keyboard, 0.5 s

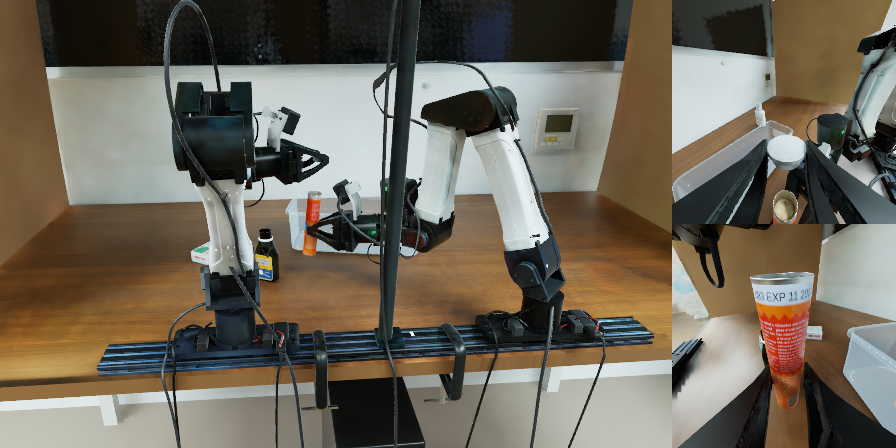R -48 403 964, -97 12 22, 23 9 97, 29. L -35 250 971, 90 2 45, 45 0 -90, 33. Camera 511, 0 37 93, 100 0 0

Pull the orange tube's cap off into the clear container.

R> a1 f27 w1 e8 l4 x29 L> d6 f5 w38 q2 j7 x33
